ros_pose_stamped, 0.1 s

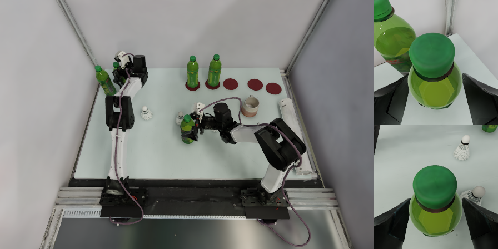R 294 36 122, 16 97 -20, 99 -16 1, 86. L 626 404 115, 44 87 -22, 89 -45 -1, 85. Camera -178 4 939, 51 3 -86, 1 -100 -2
right_pose: {position: {x: 0.2942, y: 0.0356, z: 0.1219}, orientation: {x: -0.590, y: -0.502, z: -0.484, w: 0.407}}
right_gripper: {position: 0.0856}
left_pose: {position: {x: 0.6257, y: 0.4036, z: 0.1147}, orientation: {x: -0.665, y: -0.407, z: -0.531, w: 0.332}}
left_gripper: {position: 0.0854}

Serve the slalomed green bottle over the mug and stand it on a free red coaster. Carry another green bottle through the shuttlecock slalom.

right_pose: {position: {x: 0.2931, y: 0.0347, z: 0.1199}, orientation: {x: -0.591, y: -0.503, z: -0.481, w: 0.408}}
right_gripper: {position: 0.0817}
left_pose: {position: {x: 0.6259, y: 0.4034, z: 0.1209}, orientation: {x: -0.660, y: -0.411, z: -0.536, w: 0.330}}
left_gripper: {position: 0.0817}
